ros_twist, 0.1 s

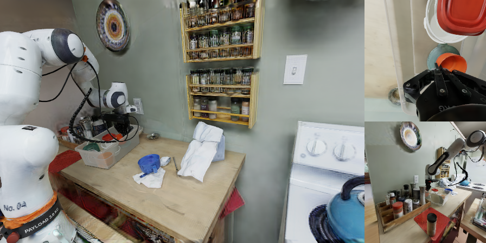R 559 278 56, -4 9 -100, -19 98 9, 4. Camera -91 -590 519, 78 51 -35, 52 -85 -8

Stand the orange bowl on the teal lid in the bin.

twist: {linear: {x: -0.001, y: 0.002, z: 0.007}, angular: {x: -0.03, y: 0.02, z: 0.00}}
gripper: {position: 0.028}
